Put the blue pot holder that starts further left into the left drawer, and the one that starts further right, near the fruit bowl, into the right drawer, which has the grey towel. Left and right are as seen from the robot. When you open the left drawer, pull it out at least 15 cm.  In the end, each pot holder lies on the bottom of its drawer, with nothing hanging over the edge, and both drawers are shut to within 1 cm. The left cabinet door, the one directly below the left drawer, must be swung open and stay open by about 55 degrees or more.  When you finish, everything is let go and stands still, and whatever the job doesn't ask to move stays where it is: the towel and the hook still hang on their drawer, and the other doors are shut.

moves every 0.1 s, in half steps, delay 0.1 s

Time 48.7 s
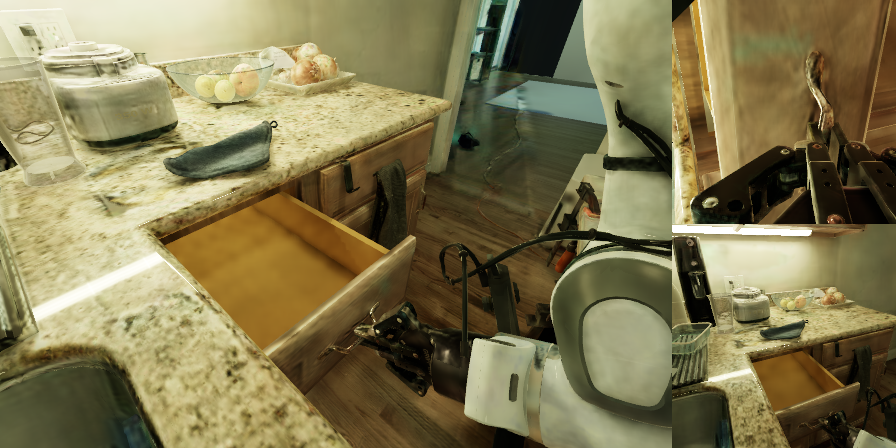C536 R508598316428541557529591471010e578469339

R537496463496494500530
R536496465496494500530
R533494477497496501520
R529492493497498501510
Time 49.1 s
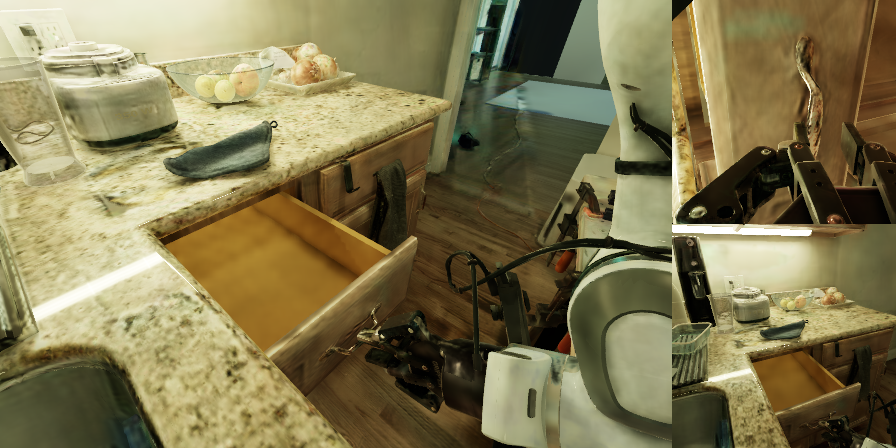C536 R510598311427541554530591471035e578468337

R523492507
R514490514
R507490514
R500494511
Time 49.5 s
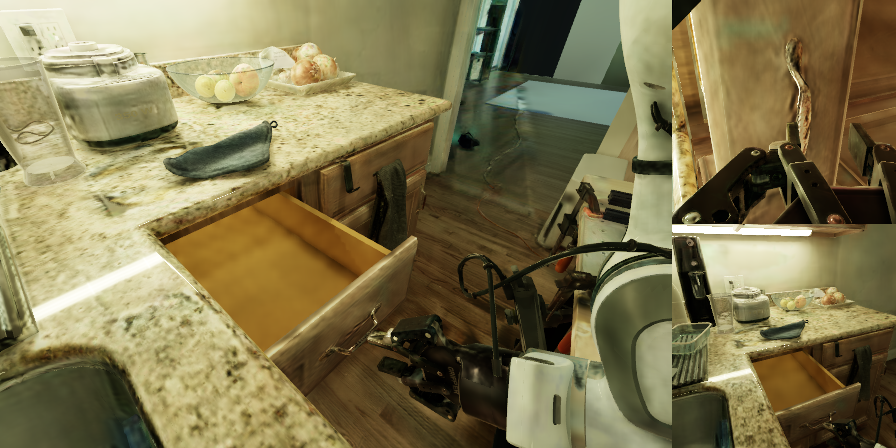C536 R513598310426542553530591470041e579467335

R497498507
R498502504
R497506501
R498506499
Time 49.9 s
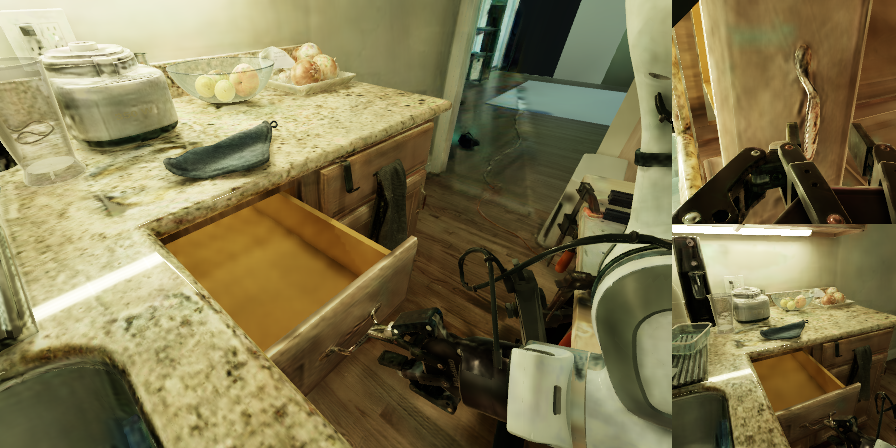C536 R513596312426541553529591470041e580466335

R499504497
R499504497
R499504497
R499504497
R499504497
R499504497
R499504497
R499504497
R499504497
R499504497
R499504497
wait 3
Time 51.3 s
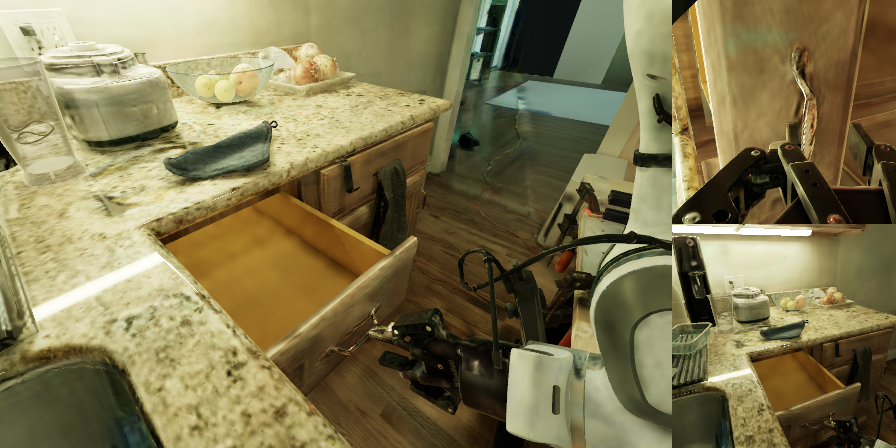C536 R513597312426542553530591470041e580466335

hold
hold
hold
hold
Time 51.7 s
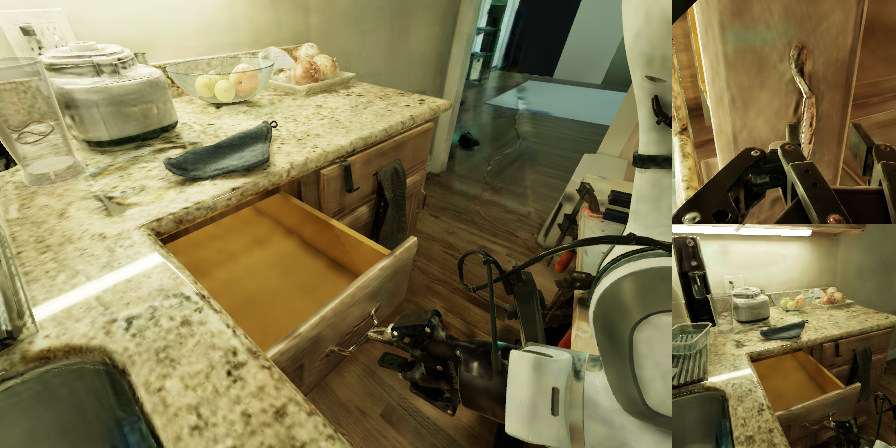C536 R513597311427542553530591470041e580466336

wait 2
R503458499498498490500
R509420495493496482500
R502372505482490460500
R499330523474486443500
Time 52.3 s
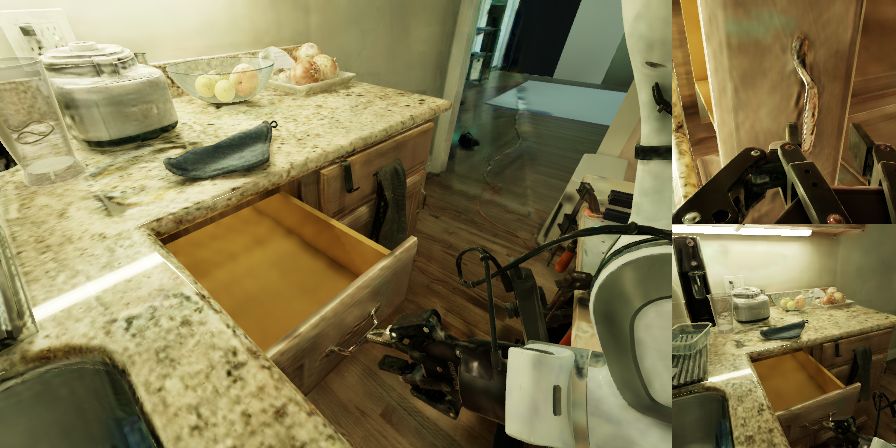C536 R513595309429548552535588467041e582462339

R487316557476482438500
R482320585482482440500
R472356614494482448540
R463394623502484453540
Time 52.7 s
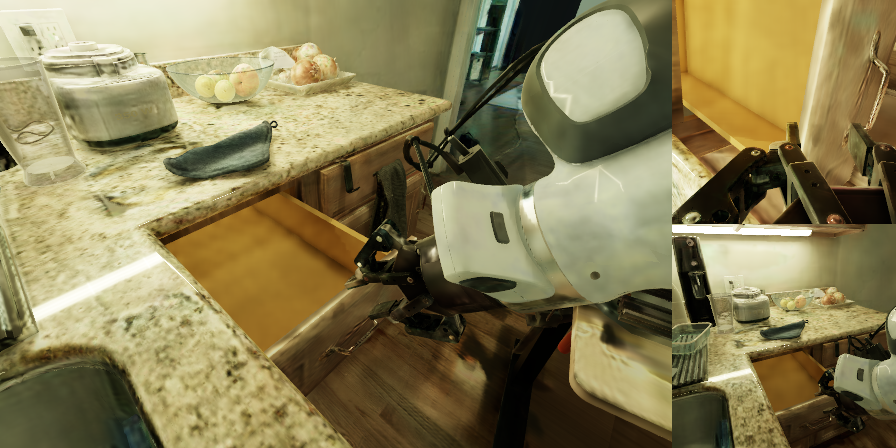C536 R506572315446575539562567458042e598443353

R450424629510486456540
R438440628511486457535
R423446626511486457525
R417448630511488457515
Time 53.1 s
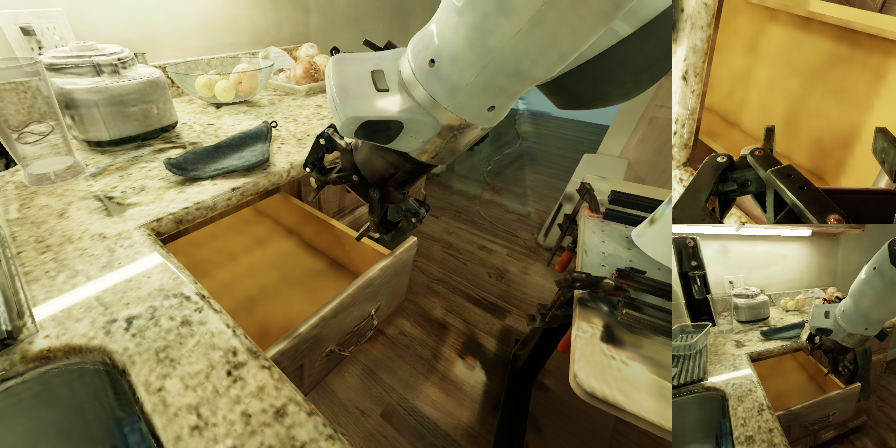C536 R497559336461583539577553465077e606437359

R413452630512490455505e450538536
R412456628512490455500e436552534
R410460627511490453500
R407460624511492453500
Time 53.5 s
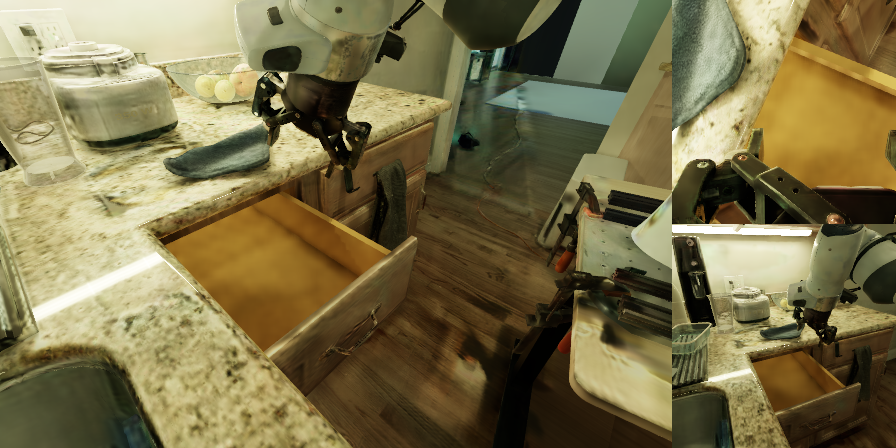C536 R485549358476586544588539473088e602441365

R404462620509492452500
R401462617509492452500
R400464614509492452500
R404470601508494456500
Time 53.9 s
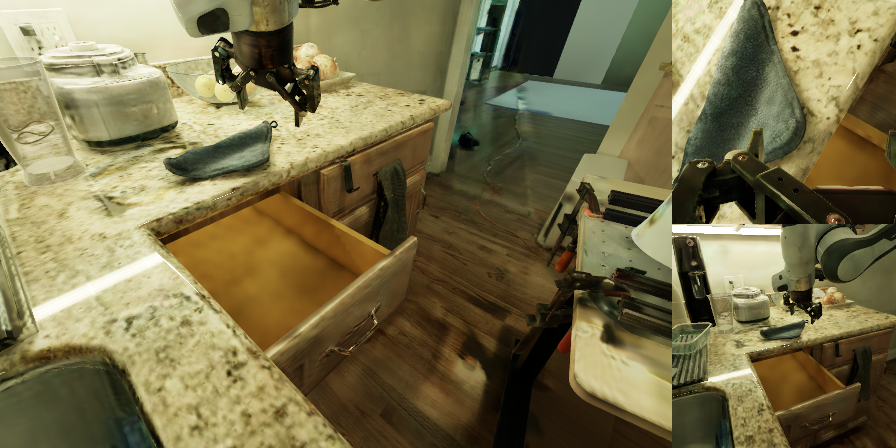C536 R472541380492586550596521480088e591452369

R422480572504496465500
R439486537502500479500
R456480516501502492500
R477484499
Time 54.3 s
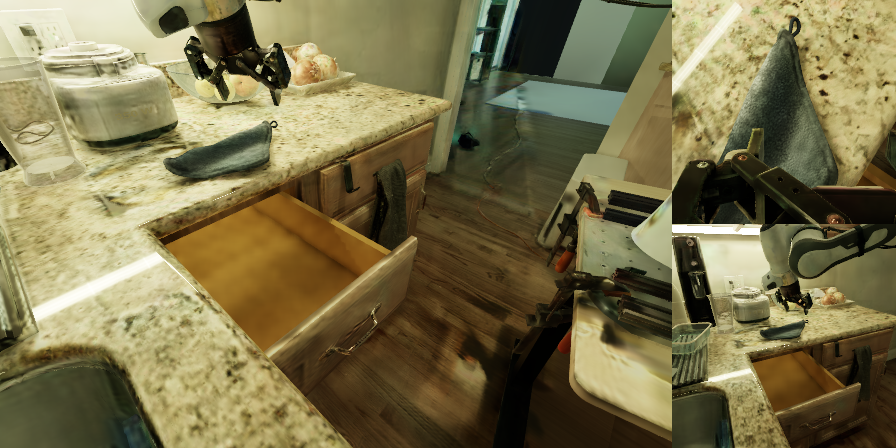C536 R463539393505585552598505483088e579468367

R489486491
R496488490
R498490488
R498492490
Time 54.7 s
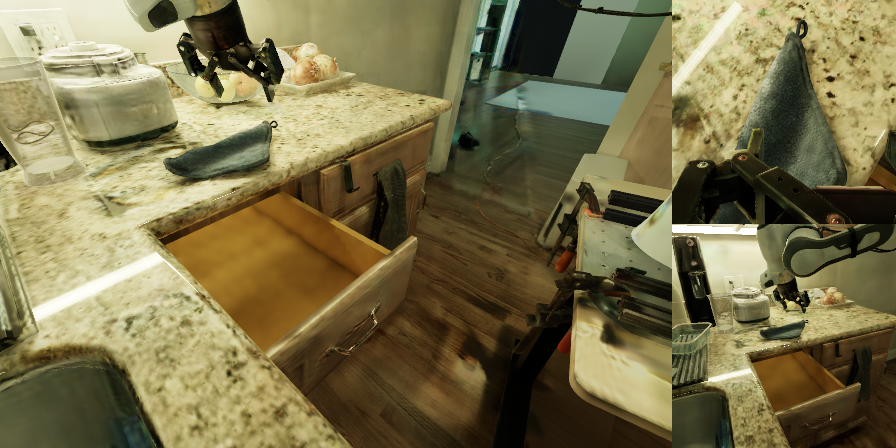C536 R461538393506585552598504482088e576472366

R498494495
hold
R500500504
R502502505
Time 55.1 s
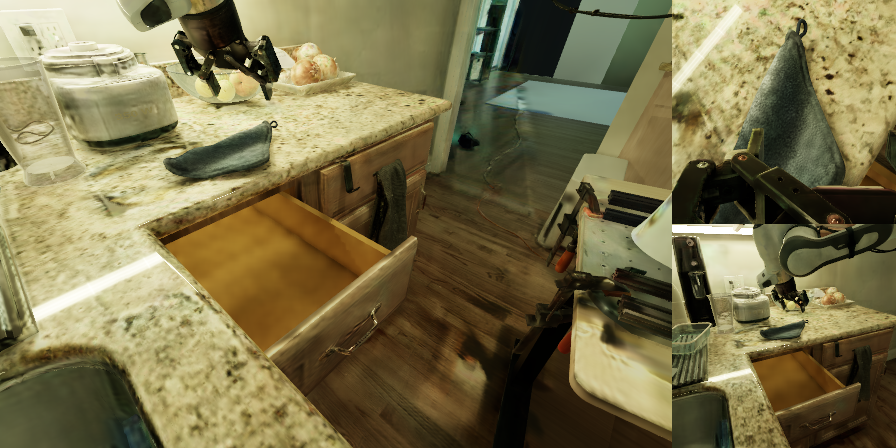C536 R461537392506585553598504482088e575473364

R503502503
hold
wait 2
R498524532
R493550562499502502500
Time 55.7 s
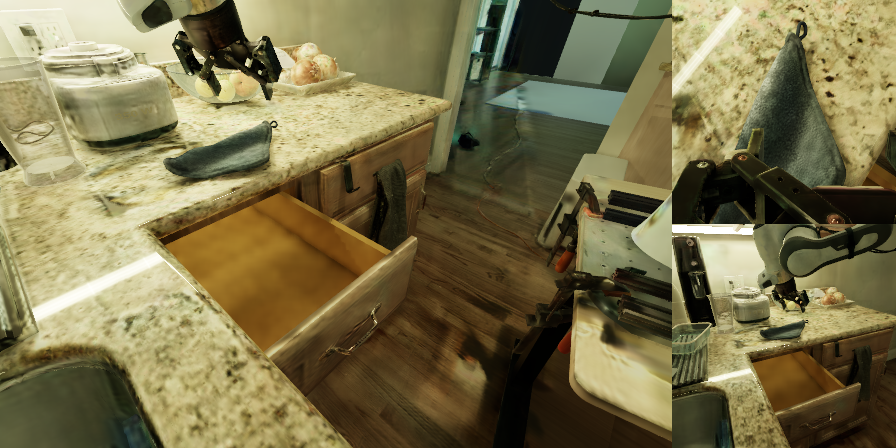C536 R461538392507584553598504482088e575474364

R488572590
R481588603
R476590598498500506500
R471586590500500506500
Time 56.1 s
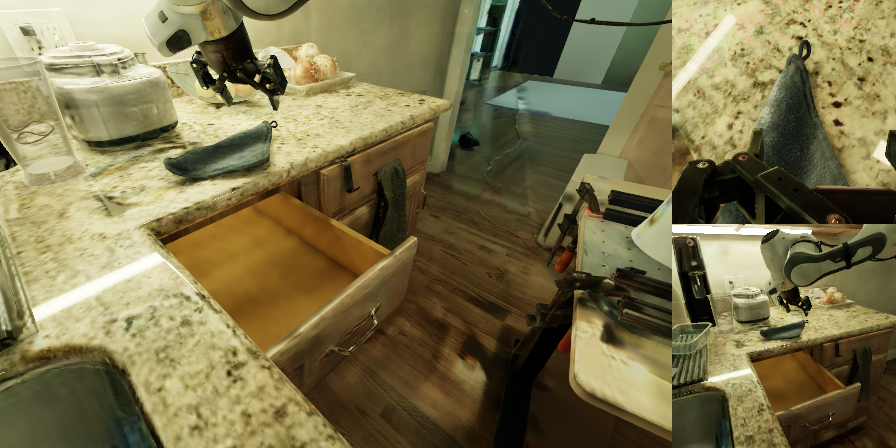C536 R462547405509584553598502480088e574478368

R472570556499500508500
R473558528500498506500
R476548505498498506500
R477542497500498506500
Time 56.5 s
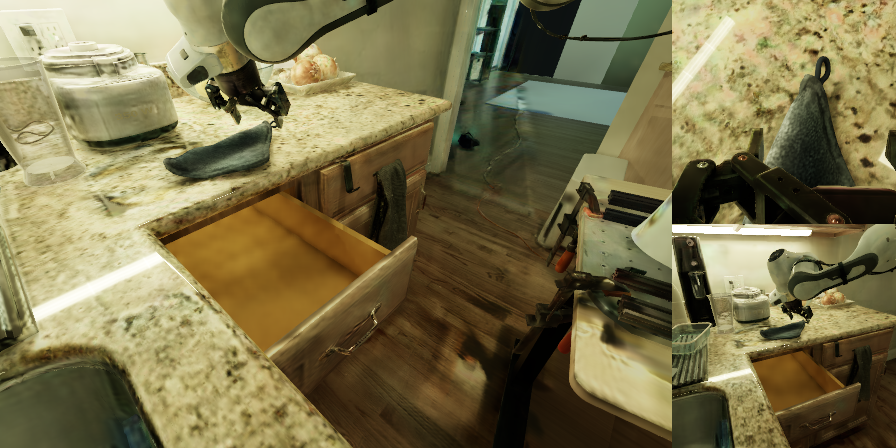C536 R461558415509584553598503479088e573485372

R478540495500498506500
R480542496500498506500
R480530496500498506500
R482518497501500507500
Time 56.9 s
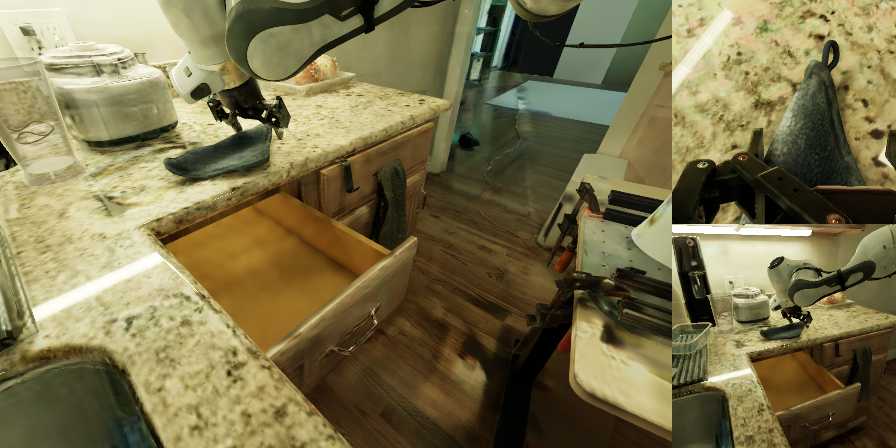C536 R460564414509585553598502480088e572488372

R482508497501500507460
R482502497501500507460
R482502497501500507460
R484502498501500507460
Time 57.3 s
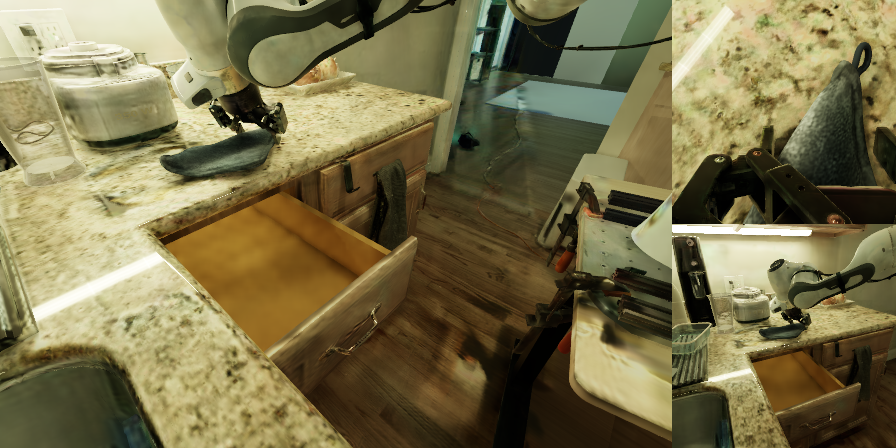C536 R460565415509585553598502480070e572489372

R486506496501500507460
R490506498500502504460
R493506497500502504460
R494506498
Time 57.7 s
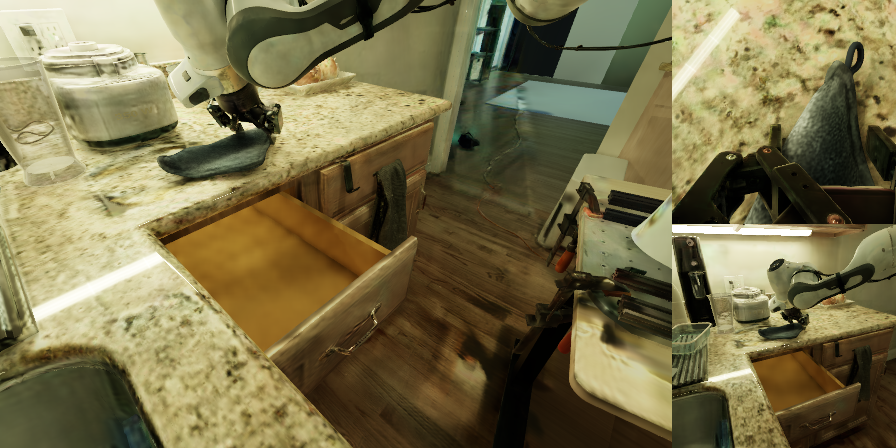C536 R458565414507584553598504480064e572489372

R497506497
R499506497
R499506497
R499506497
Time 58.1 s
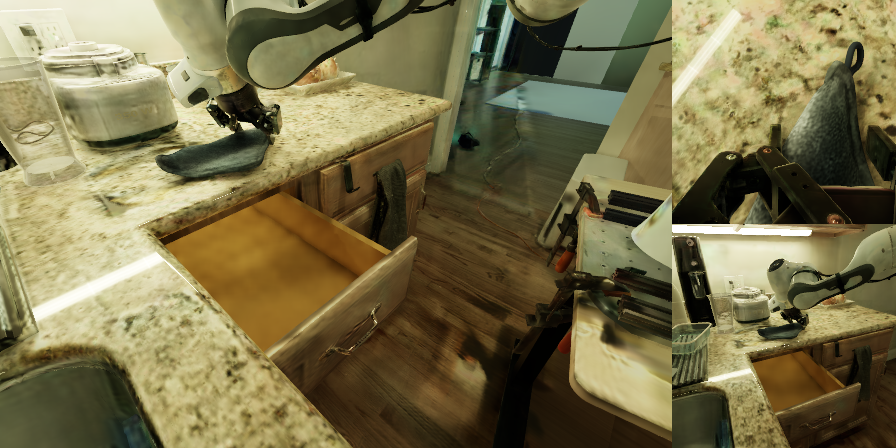C536 R458565414506584554598506480064e572489372

R499506497
R499506497
R499506497
R499506497
R499506497
R499506497
R499506497
R499506497
R499506497
R499506497
R499506497
R499506497
R506478496
R511452494
R520428484498496499490
R531408478497494497490
R550416443496482494490
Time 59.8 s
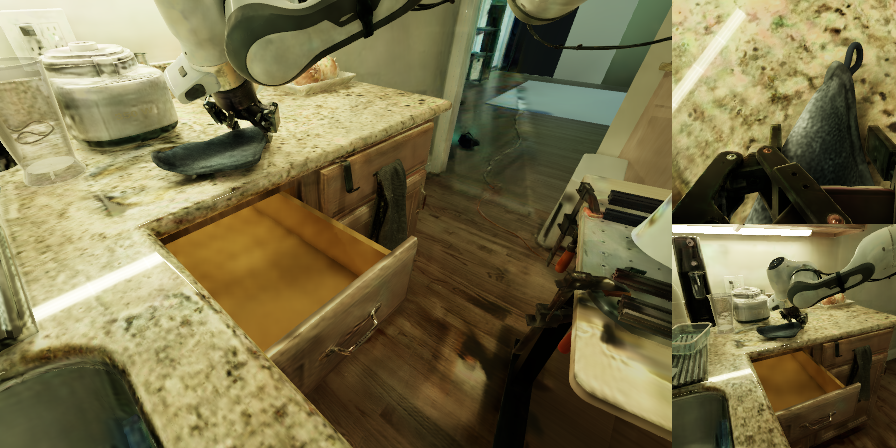C536 R457562413504584553598508480064e572487372

R567432409493468491490
R584456377492456488490
R602470361494448484490
R614478357496444483490
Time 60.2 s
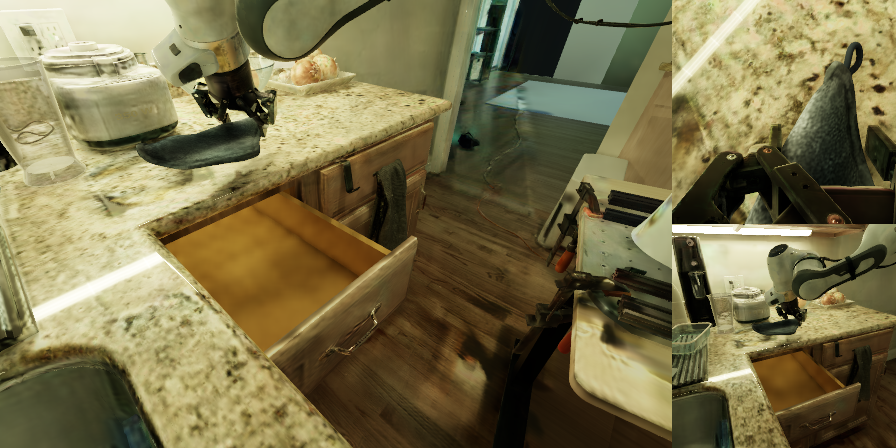C536 R457556399496587549599508494064e577475373

R619482361498442484490
R621482366498440484490
R619482372500440485490
R617482376502440486490e586390475
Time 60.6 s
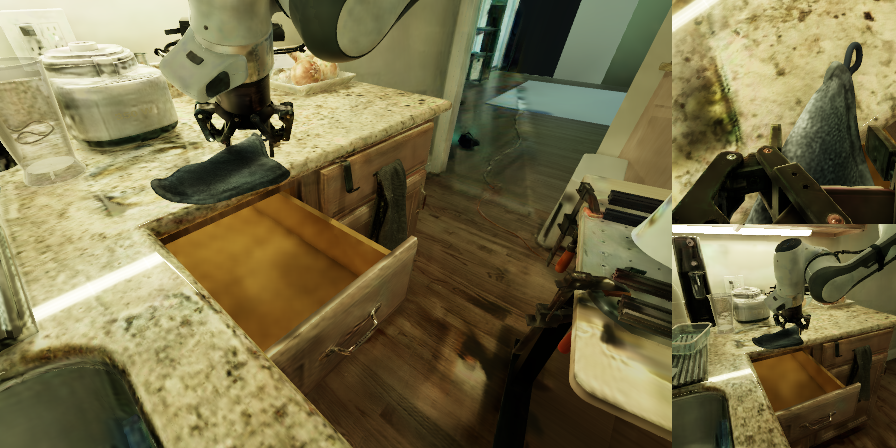C536 R465557375486590542598506521064e585461373

R613482376502440486490e580400469
R596480421505456489490
R579476468506474490490
R560474508508486490490
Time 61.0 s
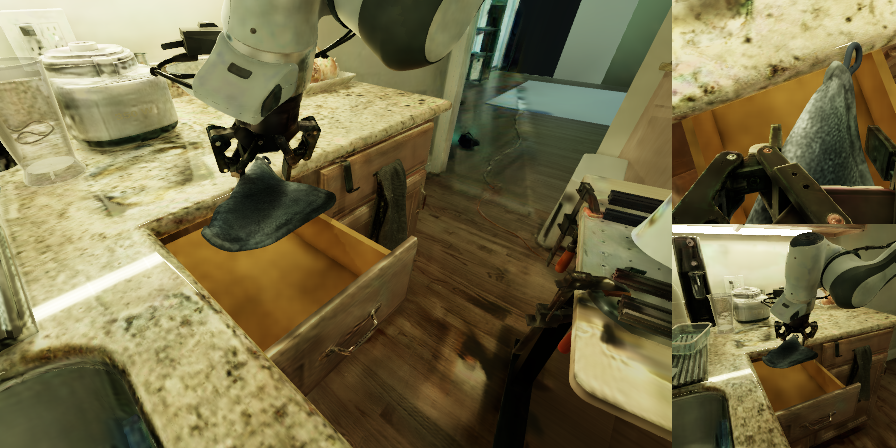C536 R473558354478591534590505544064e591453371

R546476524508492492490
R539478525508494492490
R539480521507494494490
R533480514507496494490
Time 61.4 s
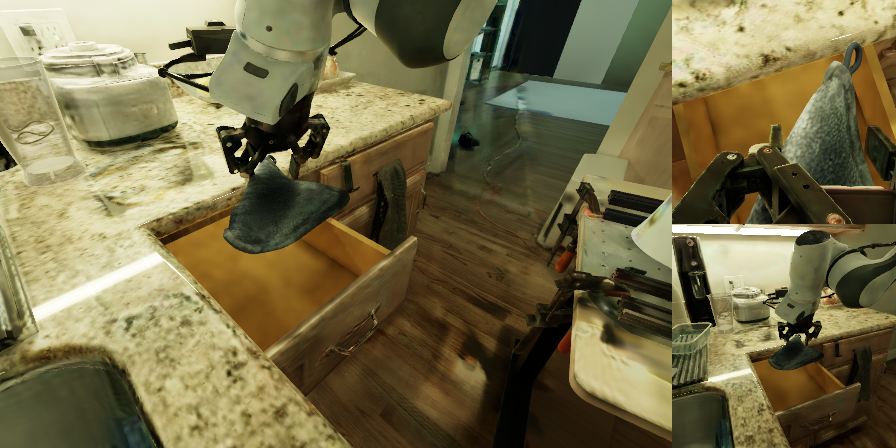C536 R476558355479591535588503547064e593450370

R526480506505496498490
R516484502
R509490499
hold
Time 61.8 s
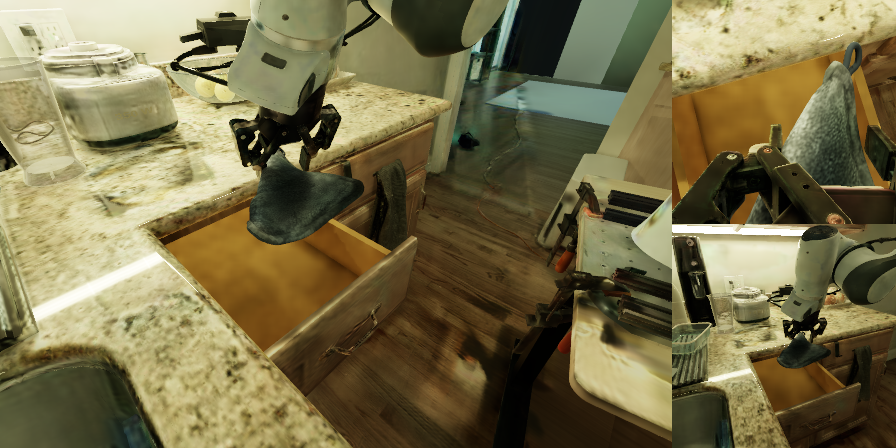C536 R480555356479591537587500549064e596447369

R496502500
R494506500
R492506499
R492506499
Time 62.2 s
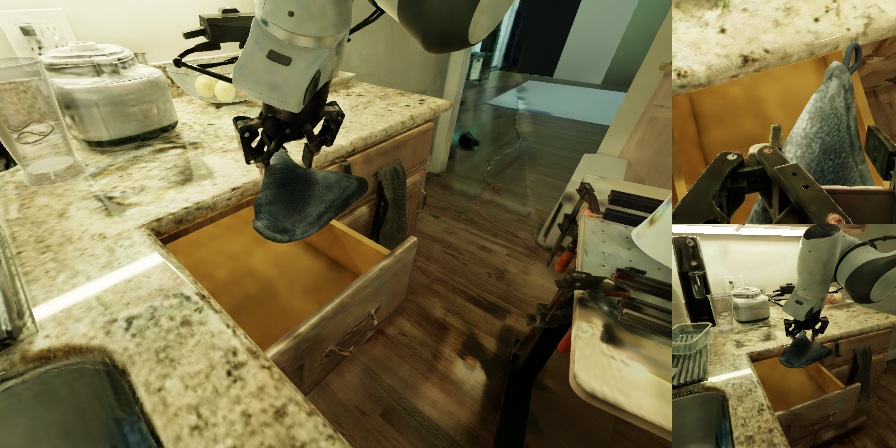C536 R481554357479590537587500549064e597446369

R493506497
R493506497
R493506497
R492504499
R492502499
R491500501
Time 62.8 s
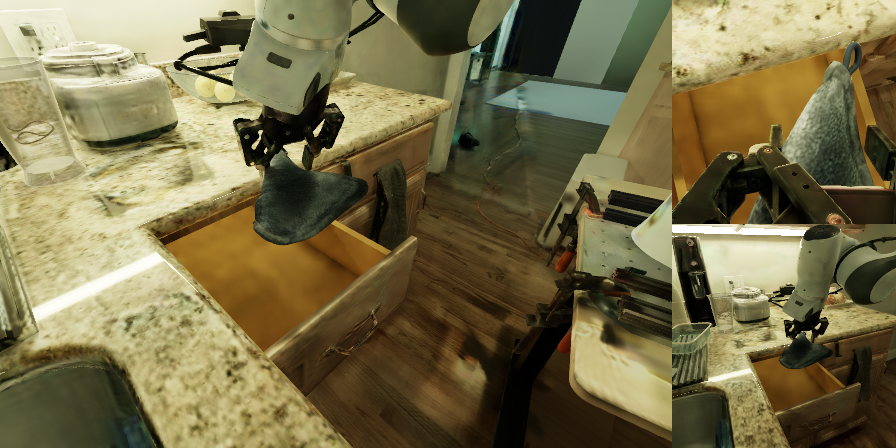C536 R481555356479591537587500549063e596446369

R494498500
R496498500
hold
hold
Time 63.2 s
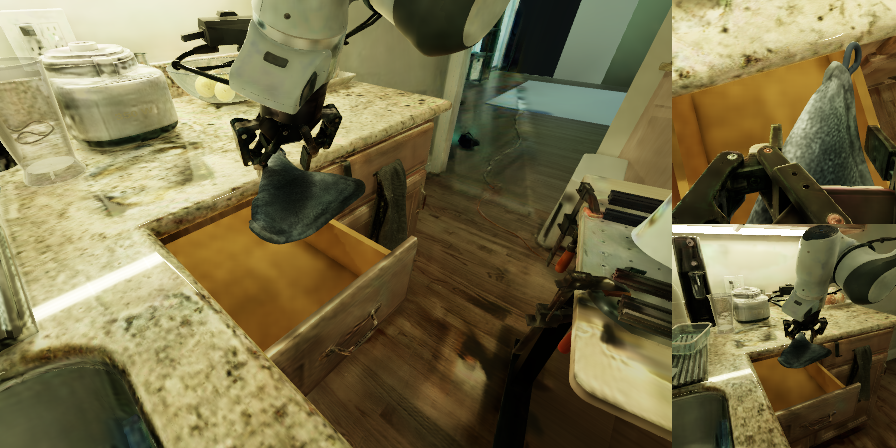C536 R480555356479591536587501549063e596447370

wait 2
R499530497
R497562497
R496592498
R494610498
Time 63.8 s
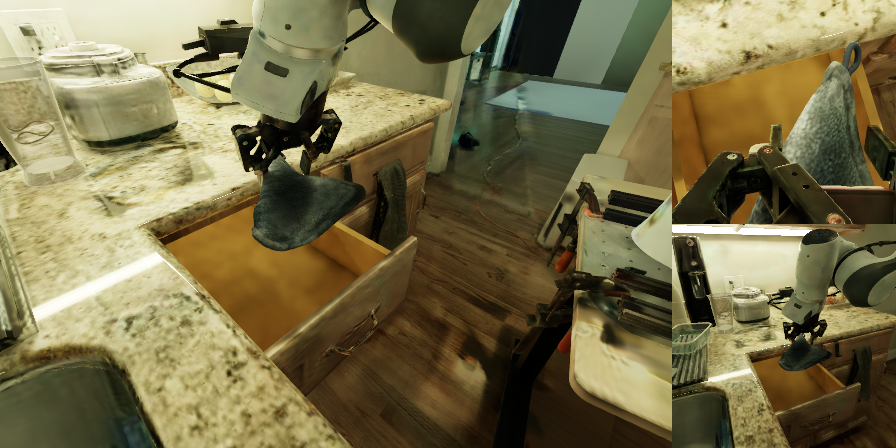C536 R480559356479591536587500549063e594449370

R484604506
R475590513
R464572524
R458562528
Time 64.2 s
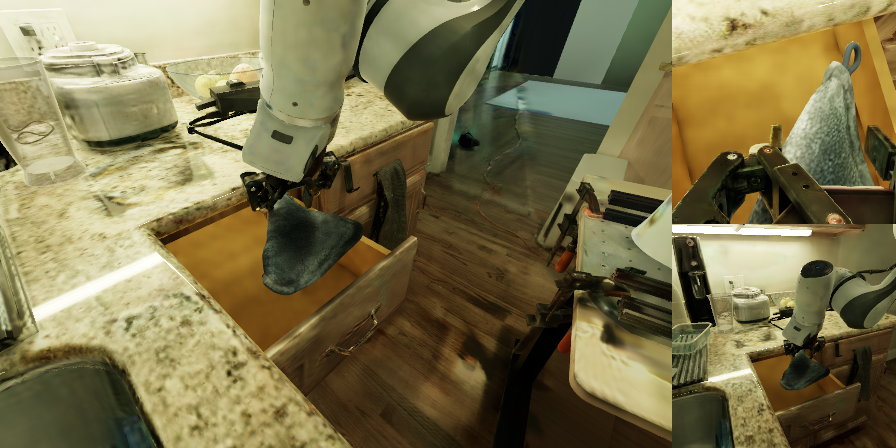C536 R480574357480591536587499550063e588456372

R460564529
R461570525
R469584517503502503490
R473594513506502507490
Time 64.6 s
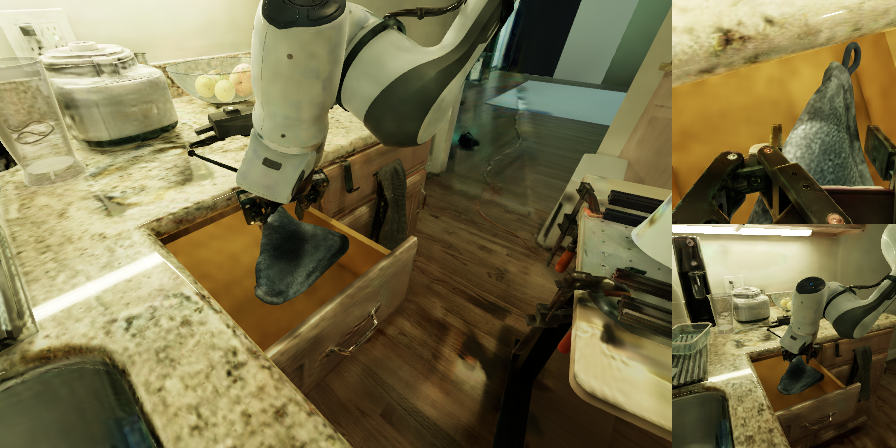C536 R475583361480591536587499550063e584463374

R475598507513502510490
R474598506516502513490
R477582503515502511490
R478564500511502509490e471544462
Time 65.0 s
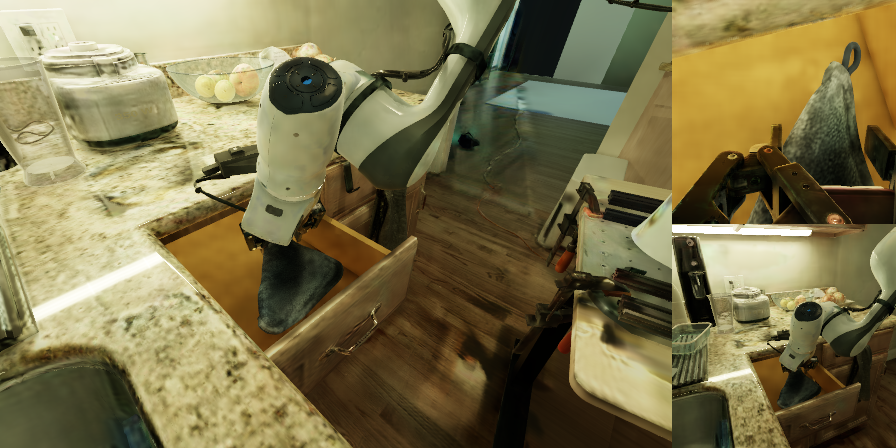C536 R474597363478589541587499550063e578472372

R480548500508502508490e478534469
R481536503505502509490
R483520504503502508514
R487510505501502507512
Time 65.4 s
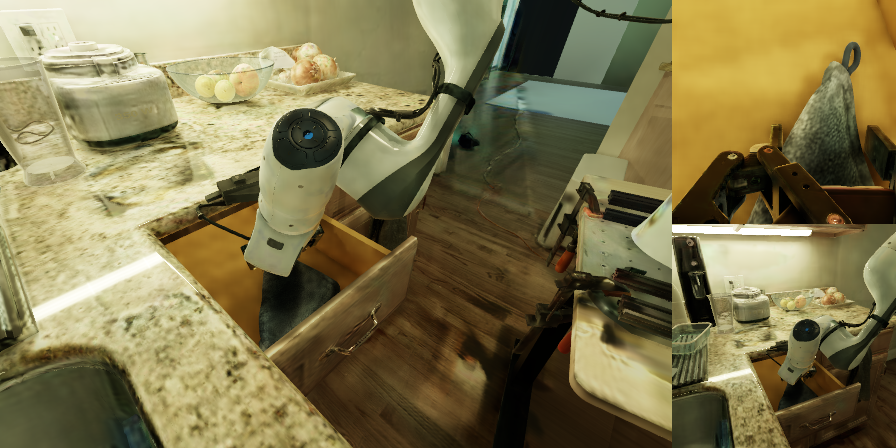C536 R472606362477587544587498549063e575477369

R490504504502502505512
R491500505502502505506
R495500502
R495502502
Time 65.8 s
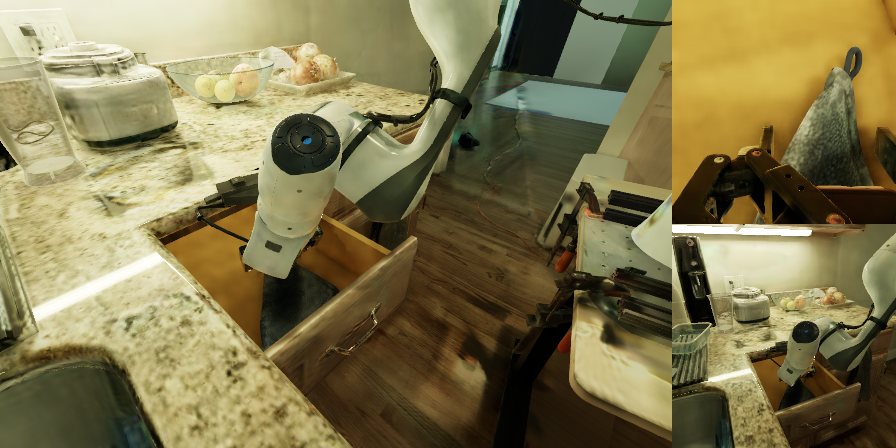C536 R471606363476587544587499549075e574478369

hold
hold
hold
hold
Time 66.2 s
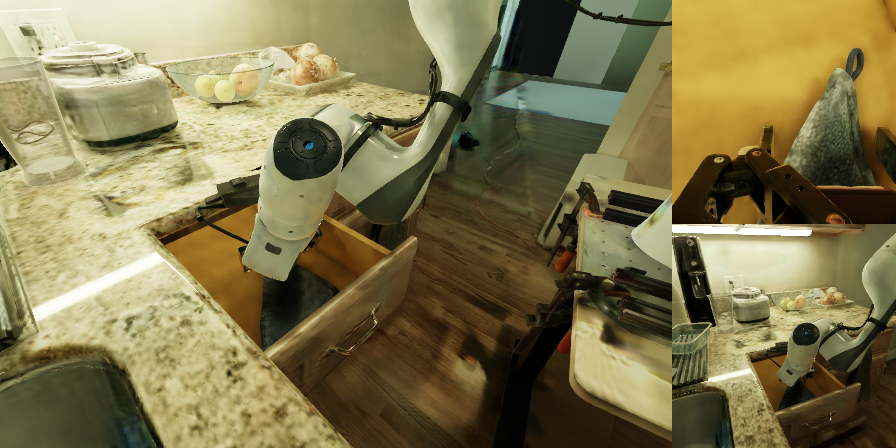C536 R471607363475586545587500549075e574479368

hold
R506468496
R513438490
R523408481
R537386474
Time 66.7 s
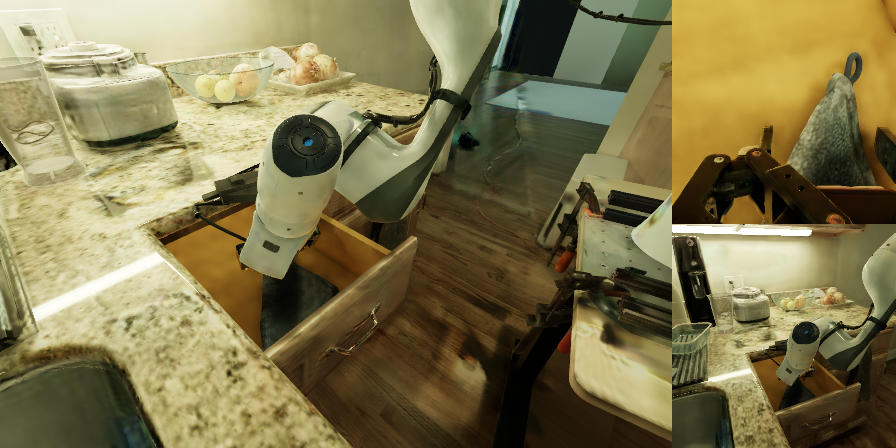C536 R469604363474585545587501549075e575477367

R574370457
R607360447501502492500
R631356440502502490500
R645354439504502491500
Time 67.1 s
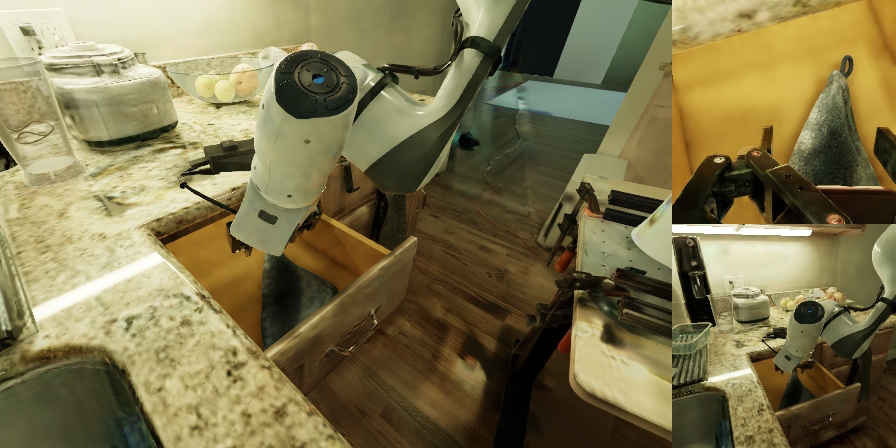C536 R472588354471586542587505549075e580465366

R652354442506502490500
R655356446508504490500
R626396473510504491500
R597434497509502493500
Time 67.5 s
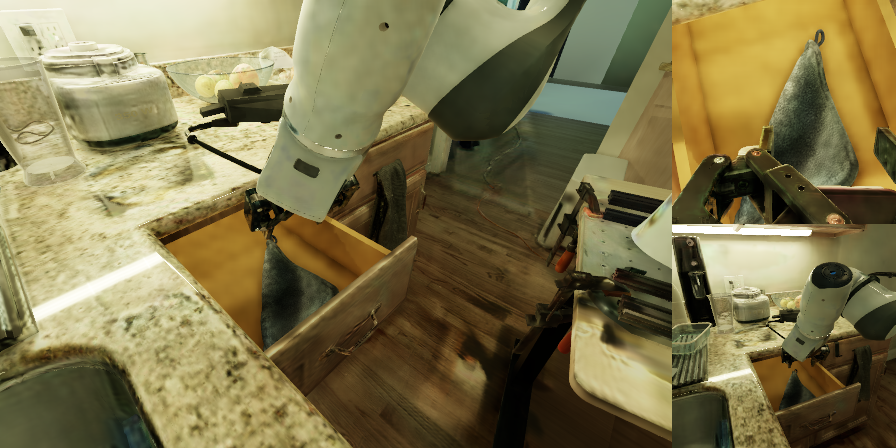C536 R485568341472587541587505549075e592449362

R570472519508502492500
R554494527506504492500
R543502522504504491500
R537500515503502493500
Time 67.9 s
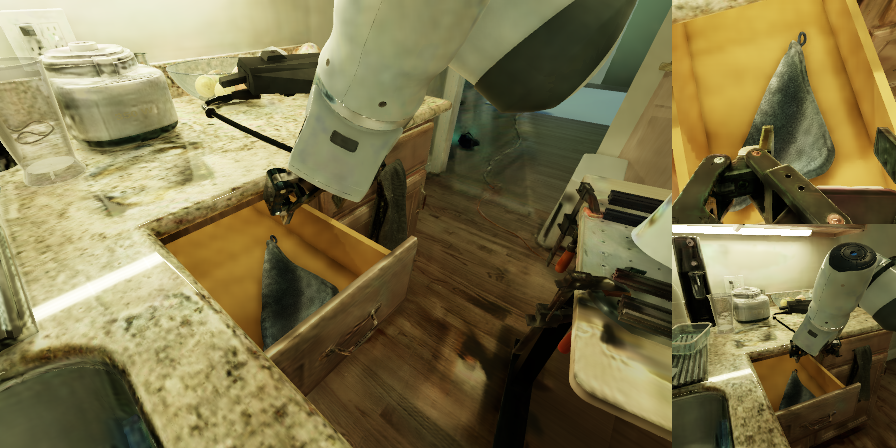C536 R491563341472586543587503549075e598443359

R531494509502502494500
R522488505
R512488503
R504490502
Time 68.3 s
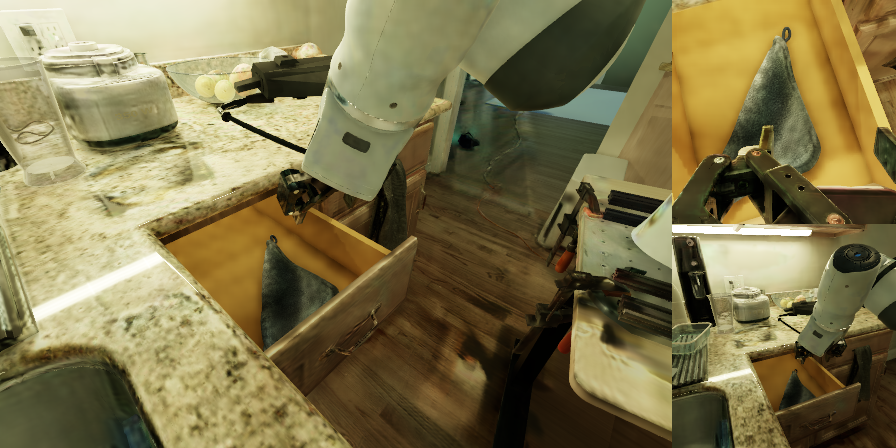C536 R495563342475586544588501548075e600442360

hold
hold
R496504500
R496504500
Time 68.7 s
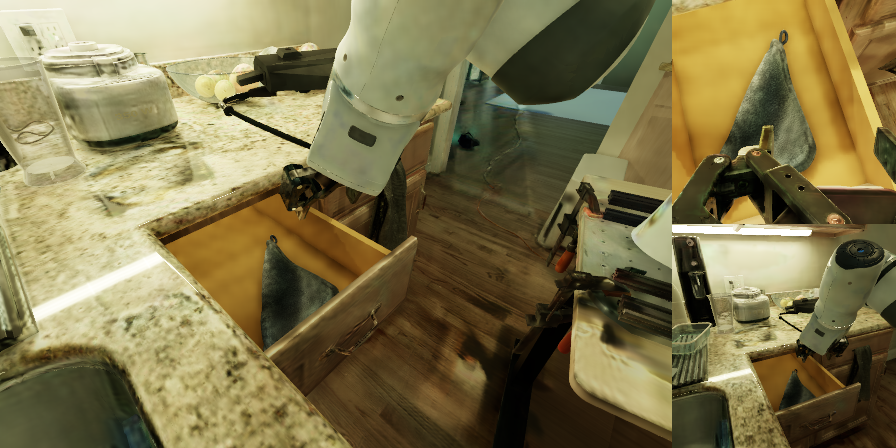C536 R496562342475586545588501548075e601441359

R496504498
R496504498
R496504498
R496504498
R496504498
R496504498
R542510477505488504460
R589516457508476506460
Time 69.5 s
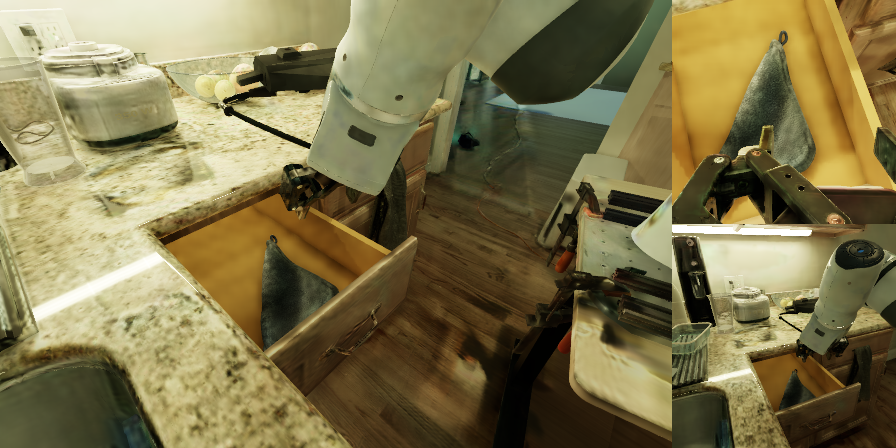C536 R496562342475586545587500549073e601440359

R632520438513464510460
R658512434516460518460
R650522448519464521460
R633536462522470525460
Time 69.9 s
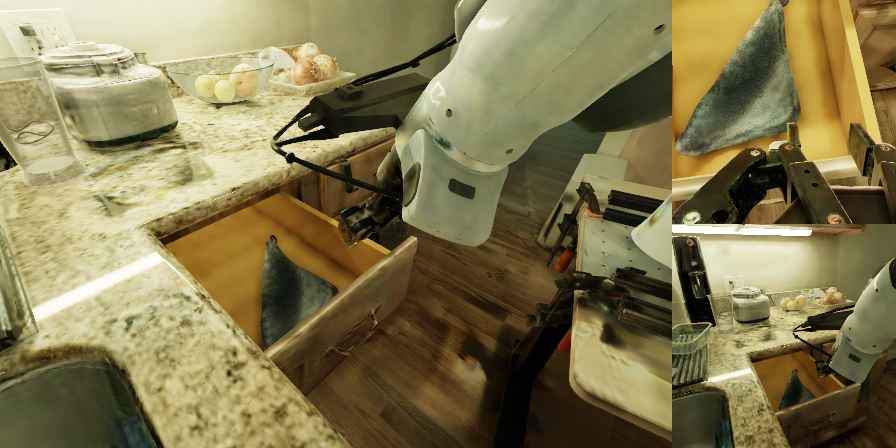C536 R511568333467584544578498562036e606437355

R594574479523480527470
R559610488523486529480
R530640495522494531490
R509668493520498530500
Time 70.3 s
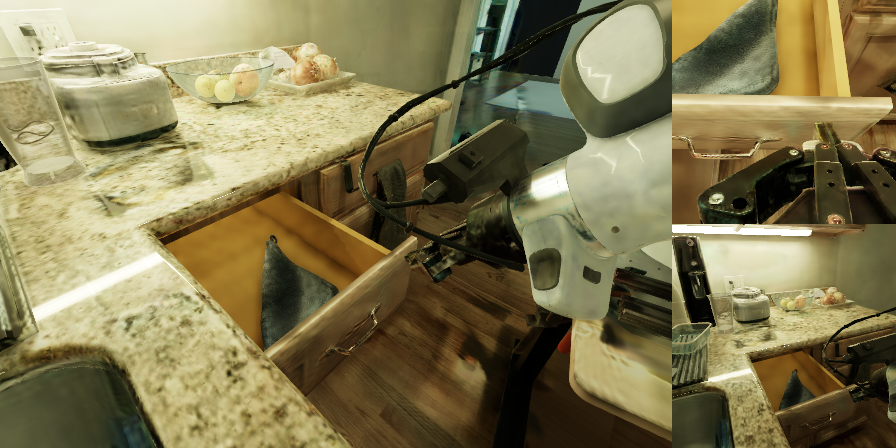C536 R527577330453572551571497570000e606437350

R491648496512500522500
R475620498506500516500
R456574507500500511500
R446538516498500510500
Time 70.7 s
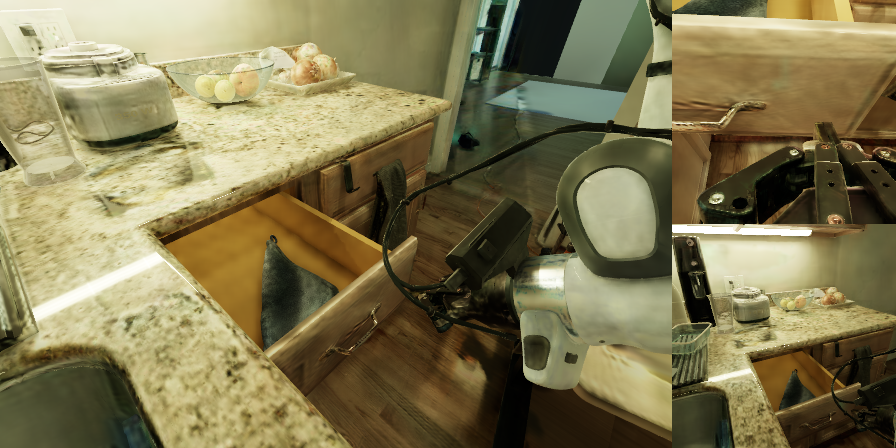C536 R529597332447563556571496571000e589451349

R437514526496500509500
R434504533496498509500
R423504548495498507500
R403504570496496505500
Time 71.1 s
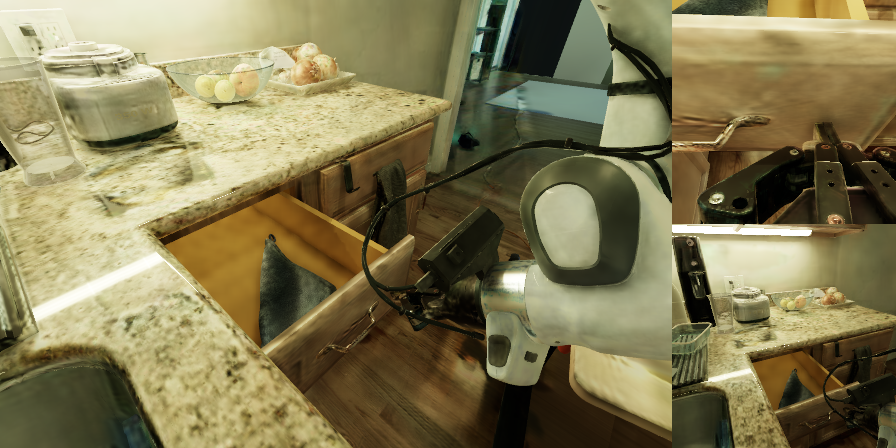C536 R523600337446562557571497570000e585455351

R382504589496496505500
R371504602e486520544
R364504608e483526545
R364504608
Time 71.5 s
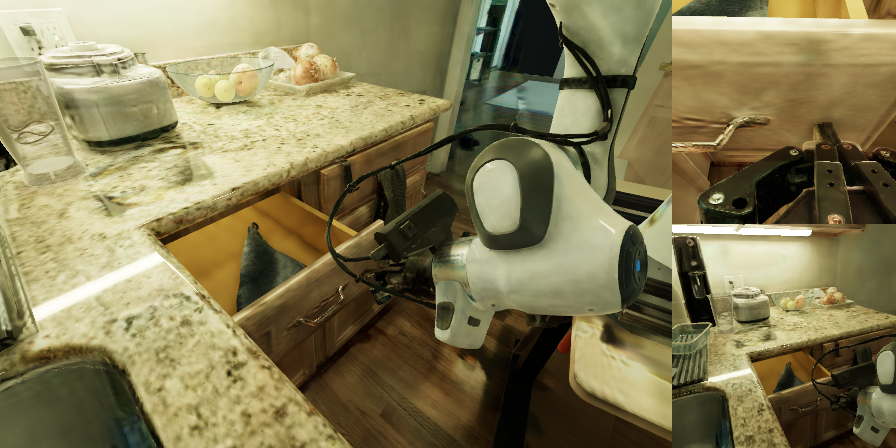C536 R511600349445562557571499570000e585456356

R367504605
R370506604
R371508602
R371508602
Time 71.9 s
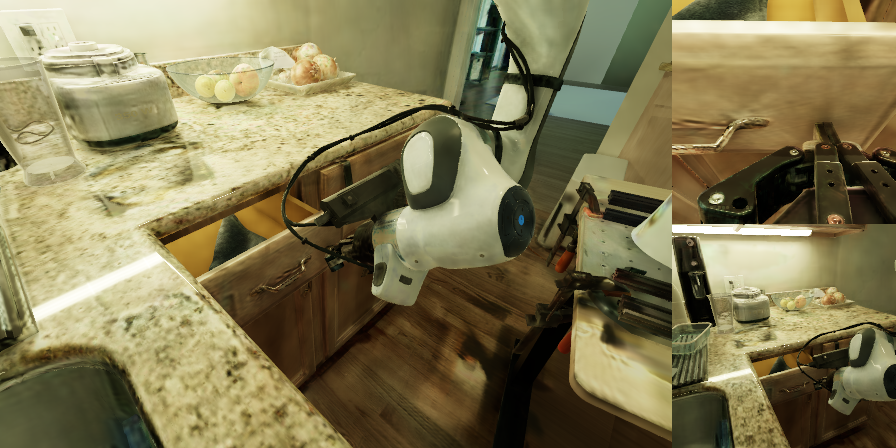C536 R494599365446562557572499570000e583460363

R386508587
R401508571
R419510553
R434512539497494501500
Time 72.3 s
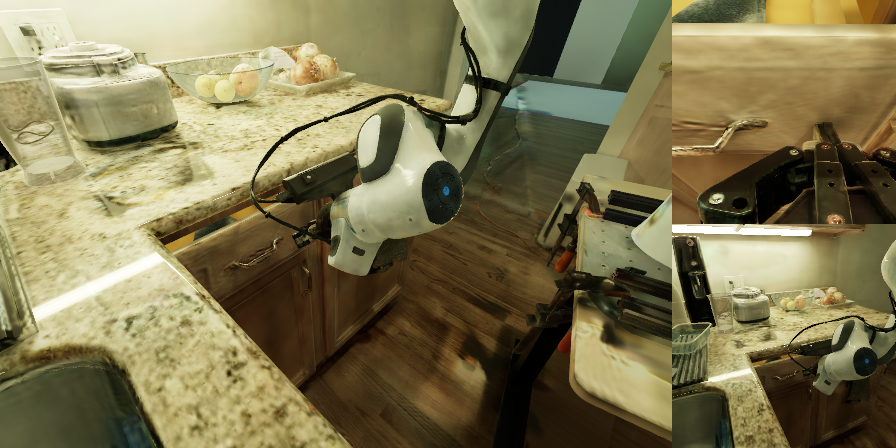C536 R481599378446561557572499569000e581465368

R442512530497494501500
R448512526497494501500
R459512515497494501500
R466512508497494501500
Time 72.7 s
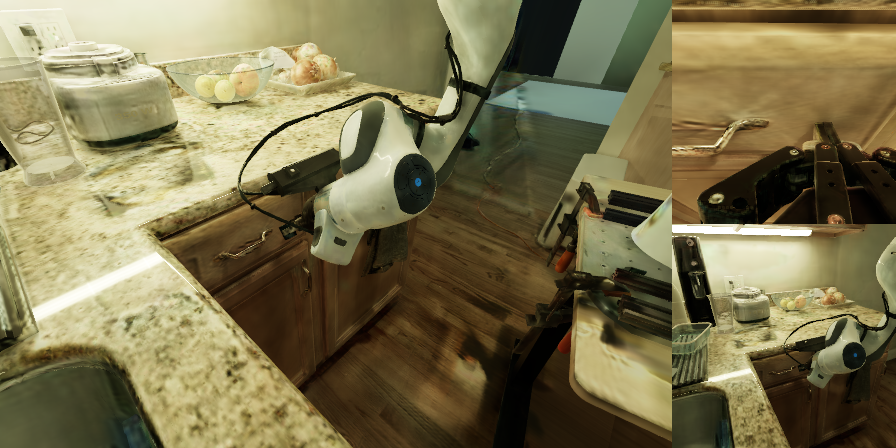C536 R475599383446561558572499569000e579468370

R472510504497494501500
R474506504497494503500
R475504507
R475504507
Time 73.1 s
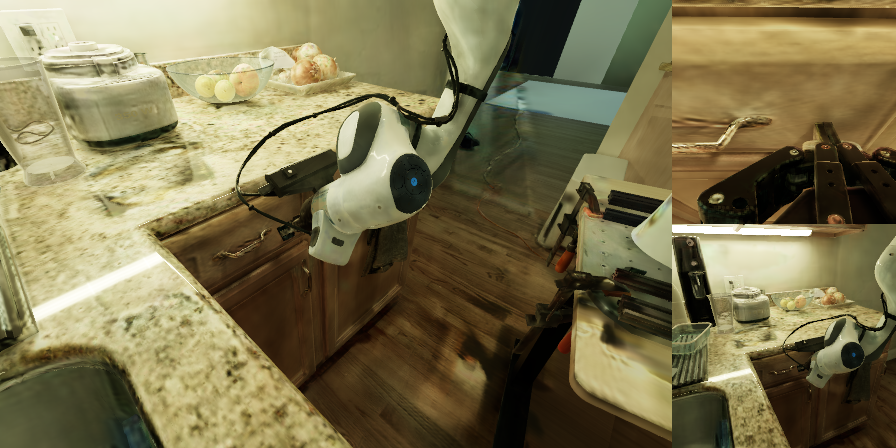C536 R475600383446562557572499570000e579469371

R477504508
R478500510
R480498511
R482498512
